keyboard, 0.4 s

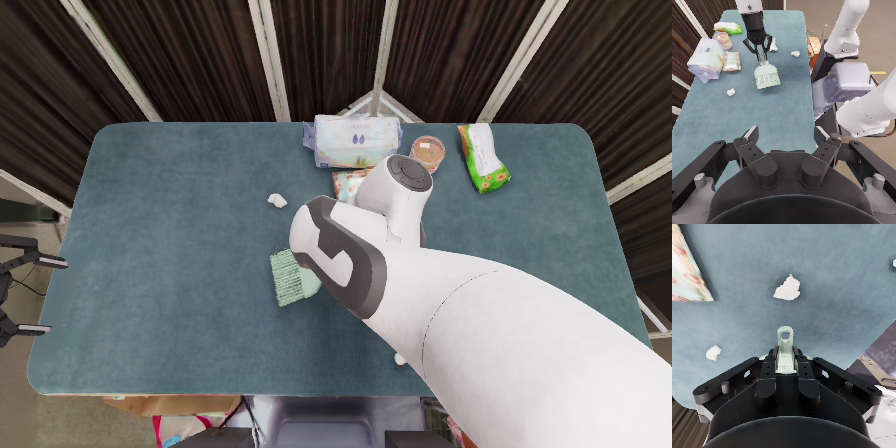R -8 733 215, -33 94 -9, 23 -1 -97, 20. L -412 531 97, 56 83 0, 1 0 -100, 85. Camera 850, 0 93 37, 100 0 0

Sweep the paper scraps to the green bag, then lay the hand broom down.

R> r1 s1 x20
